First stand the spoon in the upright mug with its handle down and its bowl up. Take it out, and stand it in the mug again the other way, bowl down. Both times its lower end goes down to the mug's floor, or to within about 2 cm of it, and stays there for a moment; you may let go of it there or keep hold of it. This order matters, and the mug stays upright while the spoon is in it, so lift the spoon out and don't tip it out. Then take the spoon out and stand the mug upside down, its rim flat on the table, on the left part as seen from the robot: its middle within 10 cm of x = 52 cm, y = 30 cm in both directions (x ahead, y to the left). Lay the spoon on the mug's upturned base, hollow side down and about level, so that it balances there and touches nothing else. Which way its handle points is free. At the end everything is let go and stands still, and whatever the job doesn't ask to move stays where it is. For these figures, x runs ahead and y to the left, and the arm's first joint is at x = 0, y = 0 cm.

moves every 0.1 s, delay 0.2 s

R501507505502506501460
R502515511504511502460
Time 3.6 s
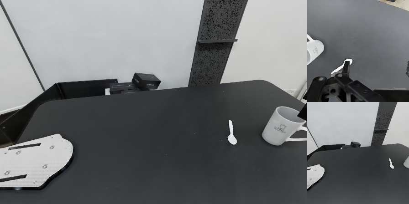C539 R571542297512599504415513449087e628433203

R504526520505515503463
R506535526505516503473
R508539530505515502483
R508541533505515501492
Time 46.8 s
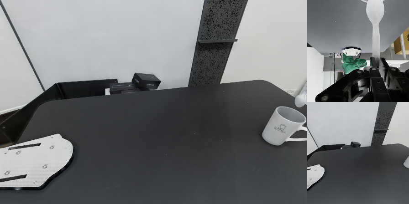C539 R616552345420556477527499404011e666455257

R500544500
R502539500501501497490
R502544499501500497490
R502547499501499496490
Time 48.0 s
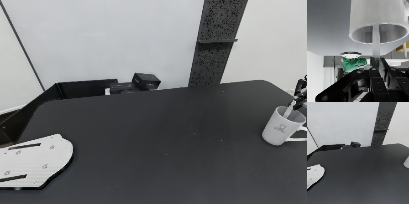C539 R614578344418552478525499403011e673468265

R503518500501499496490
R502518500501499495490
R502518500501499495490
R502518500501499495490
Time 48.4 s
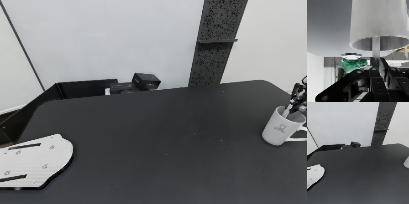C539 R613581344417552478525499403011e674470266

R503517500501498496490
R504514500501498496490
R504512500502499496490
R505510501502499496490
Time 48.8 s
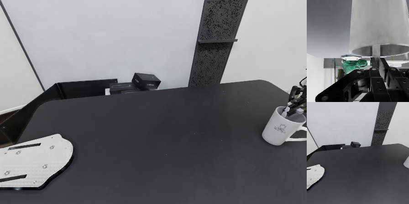C539 R613583344418552478525499403011e674471267

R505509501502499496490
R504509501501499496490
R504509501501499496490
R503507500501499496490
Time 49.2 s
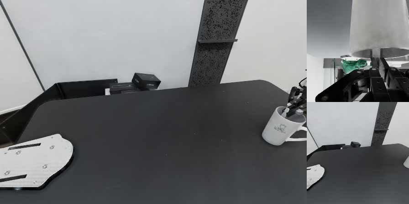C539 R613584344418553478525500403011e674471267

R502505500
R501503500
hold
hold
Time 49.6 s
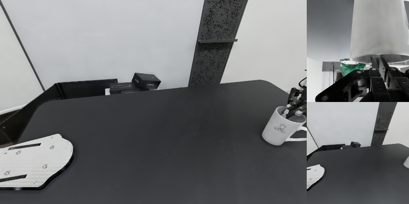C539 R614586344420555478527500404011e674471267

hold
hold
R500500499499500500514
R500500499499500500514
R500500499499500500514
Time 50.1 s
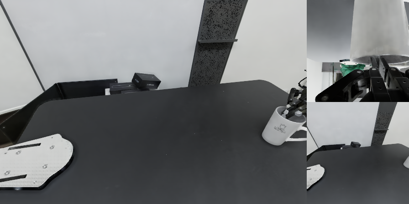C539 R614586344420555478526500404011e674471268

R500499500500500500505
hold
hold
hold
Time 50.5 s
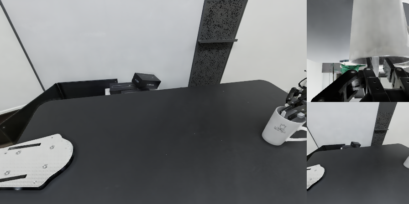C539 R614586344420556478526499404025e674471268

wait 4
R500493500500500500506
R500488500500500500506
R498477499500500500519
R497467498500500500514
R498469497501501494528
R500476495502501487518
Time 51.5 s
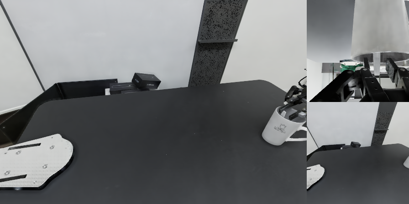C539 R613583346421557478527500404044e672468266

R501483492504501481516
R501490491505501476508
R501494489506500472500
R502495488506500471500
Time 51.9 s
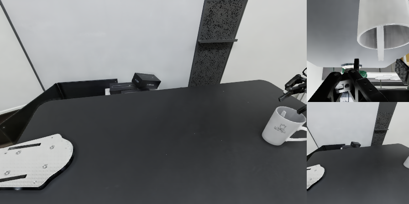C539 R613578347428567481526501403061e666461264

R503495488506500471500
R505495488506501471500
R507496489507501471500
R509497490507502471500
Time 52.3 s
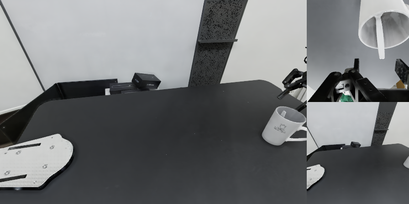C539 R611576347449585486527500404060e655451259

R509496490507502471500
R508496490507502471500
R507496491507502472500
R507496491507502473500
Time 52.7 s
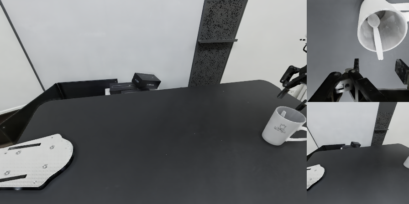C539 R611576346475596492527499404060e643445255

R506496492508502473500
R506497493508502473500
R504498493508502474500
R503499494508502475500
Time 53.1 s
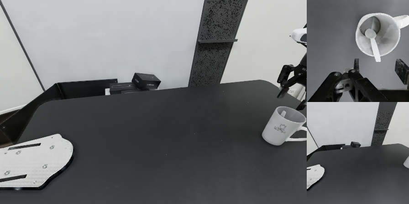C539 R612575345503600499528499404060e635442252

R504500494507502475500
R506501493507502474500
R507501493506503474500
R506502495506503474500
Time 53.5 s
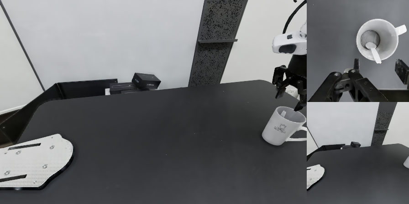C539 R611575345529595509528500404060e629442252

R506504498506503474500
R505506501506502475500
R504508503506502475500
R504508504506502476500
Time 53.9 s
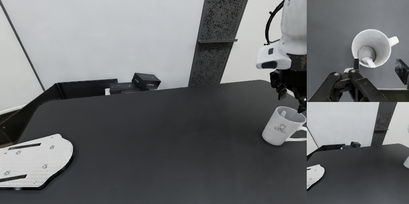C539 R612574343553583516528501404060e623443254

R503514504504503483500
R503518504502503491500
R505519504500503496500
R507517504499502498500
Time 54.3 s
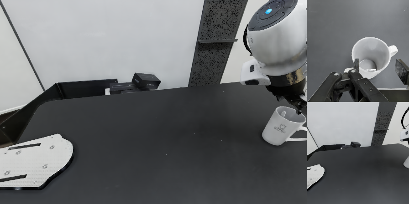C539 R611576343568571520528501404060e619447259

R507515503
R504515501
R503514500
R502513500
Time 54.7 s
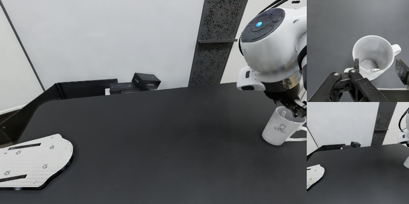C539 R612579344568570520527501404060e619449262

R502513500
R502511500
R502509500
R502508500
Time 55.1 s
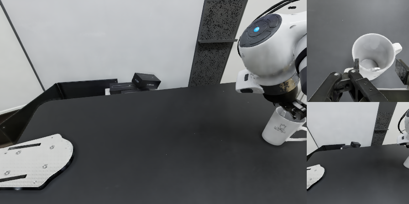C539 R612581344568570519527500404060e618450263

R502507501
R502506500
R501504500
R501502500
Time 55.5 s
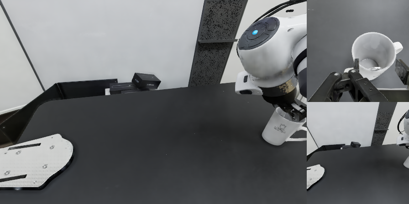C539 R612583344569570519526500404060e618451264

hold
hold
R500498500
hold
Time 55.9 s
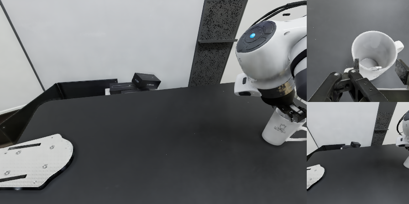C539 R612583344569570518526500403060e618451265

hold
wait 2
R501499499500500500460
R501499499500500500460
R501499499500500500460
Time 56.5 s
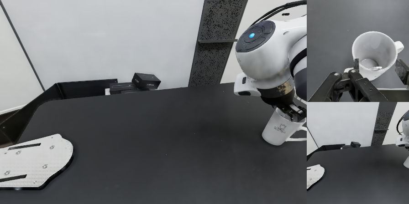C539 R612583344569570518526500403058e618451265

R500499499500500500460
R500499499500500500463
R500499499500500500473
R500499499500500500483
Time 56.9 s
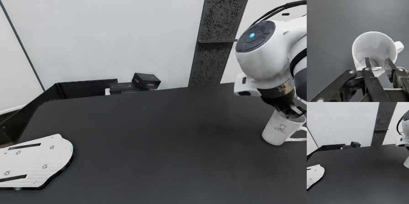C539 R612583344569570518526500403014e618451265

R500499499500500500491
R500499499500500500491
R500499499500500500491
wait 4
R502492499
R503485500
R505468500
R505454499
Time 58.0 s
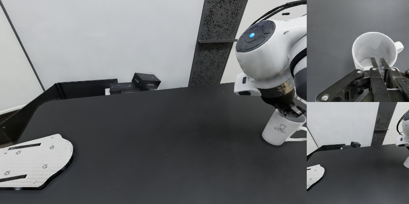C539 R613582345569569519526500403010e618450264

R505438496
R504428494
R503433494
R502443496
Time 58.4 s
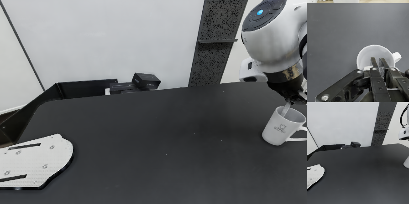C539 R613567347570568520525502403010e619446257

R501455500495499508491
R500464505493500516491
R499471516491500523491
R496476529492499527491
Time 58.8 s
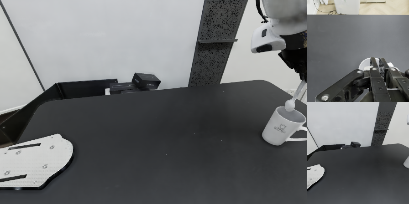C539 R613550346568571518525501403010e620440246

R494492537493498529491
R492509542493498530491
R492525539493498530491
R491537538492498530491
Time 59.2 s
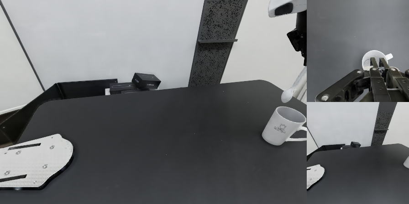C539 R613544353547587512524500403010e623439244

R490544536493498530491
R490547535493498530491
R491547532494498530491
R492546531494499530491
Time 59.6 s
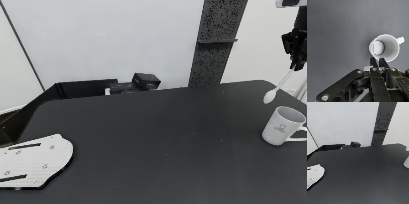C539 R611553359522598504524498403010e628442251

R492545529495499530491
R491544528495499531491
R491545527495499531491
R492545527496499531491
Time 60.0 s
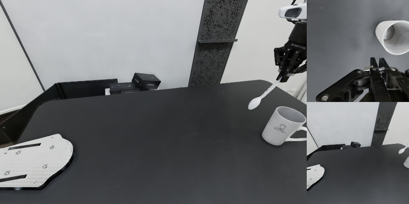C539 R610566363495600495525496403010e634448261

R493545527496500531491
R493545526496500531491
R493544524496501532491
R493543522495500532491
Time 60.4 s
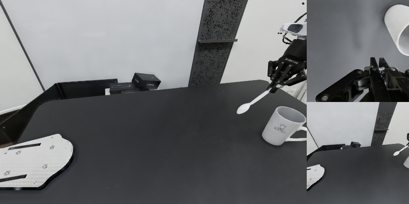C539 R608581366466593487526496403010e645460272

R494542521495501533491
R495542522495501533491
R496542522496501532491
R496541522496502531491
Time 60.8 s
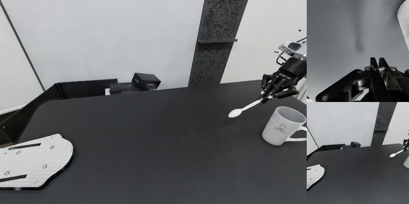C539 R607592367445581481527496404010e654474280

R497530521498502524491
R498527520500502517491
R499523519502502511491
R499519517503502507491
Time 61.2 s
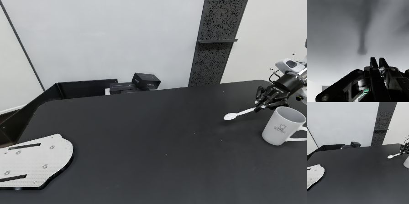C539 R606604369428566477527496404010e662491285

R500515514503501505491
R501514512502501504491
R501514510502501503491
R502512509502501503491
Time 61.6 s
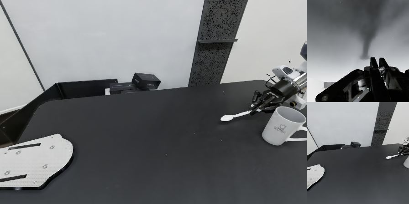C539 R606608371427564478526497404010e662498287

R503513508502500503491
R504514508502500503491
R504515507502500502491
R505515507502500502491
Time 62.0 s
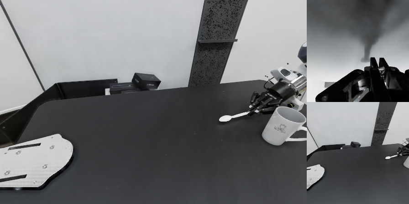C539 R605610372426563478526497404010e662500287

R505514506
R506514506
R506512506
R506511506
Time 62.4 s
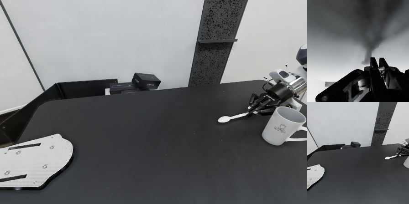C539 R605612372425563478526497403010e662502288

R506510505
R506509505
R507508505
R507508505
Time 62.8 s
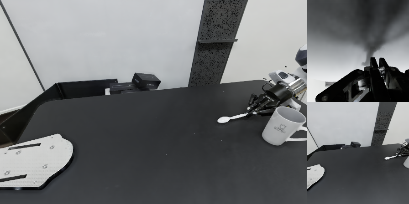C539 R604612372425562478526497403010e662503288

R506508504
R503506502
R501503501
hold
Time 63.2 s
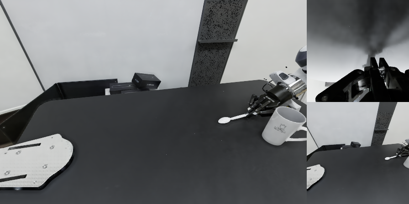C539 R606615373425563479526499404010e662504288

hold
R500498500
hold
hold
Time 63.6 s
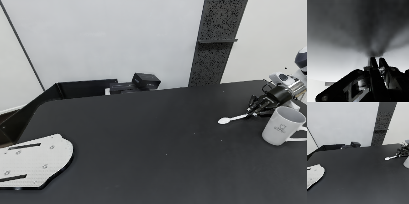C539 R606615373425562479527499404010e662505288

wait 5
R500498499500500500525
R500498499500500500525
R500498499500500500524
R500498499500500500514
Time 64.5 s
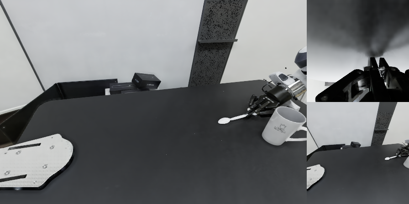C539 R606615373425562479527499404020e662505288

R500498499500500500505
hold
hold
hold
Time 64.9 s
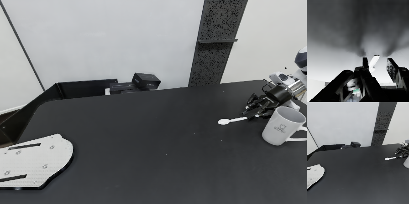C539 R606614373425563479527499404035e661505288

hold
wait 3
R505486501
R511472503
R511470502502501493500
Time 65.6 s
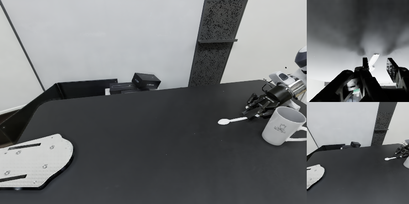C539 R606614373425563479527499404035e662503288

R508473501503501486500
R503476498504501479500
R501478496505501474500
R502479494505500470500
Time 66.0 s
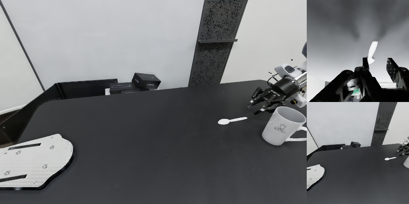C539 R609605375429568481526500403035e661494286

R504478493506500469500
R506476493507500469500
R507475493507500469500
R507475492507501469500
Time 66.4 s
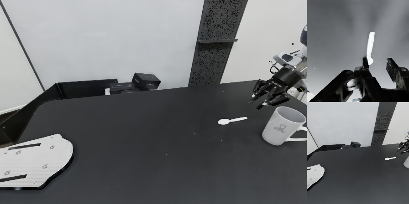C539 R609598374449585484526498403035e653478283

R507475493508501470500
R505474493508500471500
R504474493509500471500
R503474493509500471500
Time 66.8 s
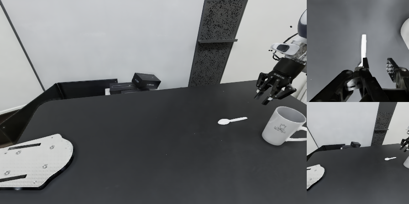C539 R611591371475596489525496403035e642465277

R502474493509500472500
R501475492510500473500
R500475492510500473500
R500477491510499474500
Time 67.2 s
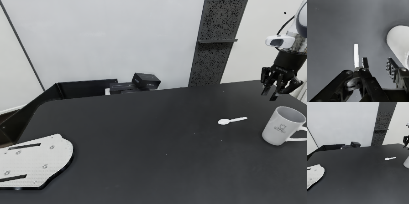C539 R613583367503600494524494403035e632456271

R499478489510499474500
R500481486509499474500
R500483486508499476500
R499487489507499481500
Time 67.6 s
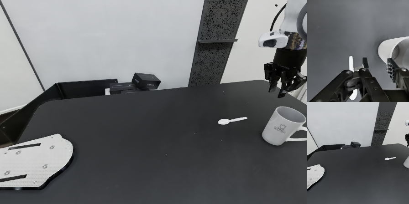C539 R616576362532595503523495403035e623450264

R498491492506499484500
R499494495506498486500
R498496497505498487500
R496497498505498488500
